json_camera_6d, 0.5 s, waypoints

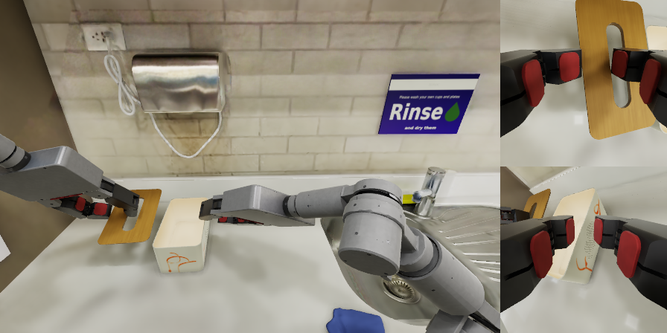R -103 137 670, -62 21 76, 78 31 55, 43. L -393 135 696, 16 50 85, 99 -13 -10, 20. Base. Camera 538, -1 -90 -44
{"right": {"position": [-0.103, 0.137, 0.670], "rotation": [0.117, -0.927, 0.355, 0.776, 0.309, 0.550], "gripper": 0.043}, "left": {"position": [-0.393, 0.135, 0.696], "rotation": [-0.059, -0.854, 0.516, 0.986, -0.131, -0.104], "gripper": 0.020}, "base": [0.000, 0.000, 0.000]}

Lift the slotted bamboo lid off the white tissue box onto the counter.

{"right": {"position": [-0.109, 0.134, 0.669], "rotation": [0.194, -0.874, 0.444, 0.777, 0.414, 0.475], "gripper": 0.086}, "left": {"position": [-0.393, 0.136, 0.696], "rotation": [-0.054, -0.856, 0.514, 0.987, -0.125, -0.105], "gripper": 0.011}, "base": [0.000, 0.000, 0.000]}
